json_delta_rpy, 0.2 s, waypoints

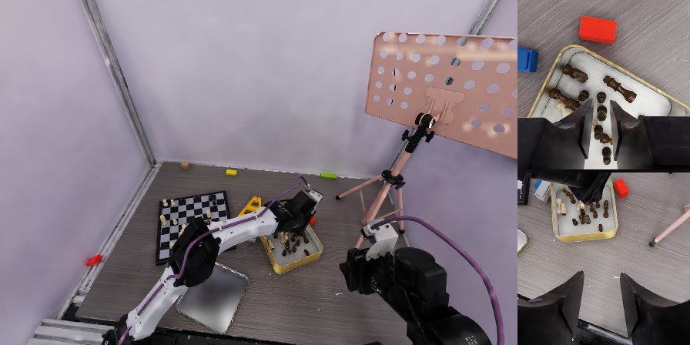R 183 -239 267, 80 29 -52, 34 -94 0, 45. L 401 -145 78, 57 -39 -72, -56 -83 0, 21. Camera -89 -22 828, 71 5 -71, 9 -100 3

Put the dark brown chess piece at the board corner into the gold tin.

{"right": {"position": {"x": -0.2, "y": -0.3, "z": -0.2}, "rotation": {"roll": -0.5, "pitch": 0.2, "yaw": -0.2}}, "left": {"position": {"x": 7.2, "y": 30.8, "z": 40.0}, "rotation": {"roll": 0.3, "pitch": 0.4, "yaw": 0.9}, "grip": 0.33}}
